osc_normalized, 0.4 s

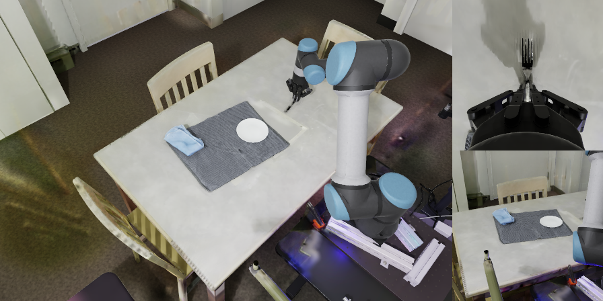R 593 -294 23, 0 0 -100, -99 -14 0, 8. Camera -32 759 1162, 44 -42 -80, -69 -72 0

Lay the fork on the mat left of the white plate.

[-0.002, 0.000, 0.088, 0.000, 0.000, 0.000, 1.00]
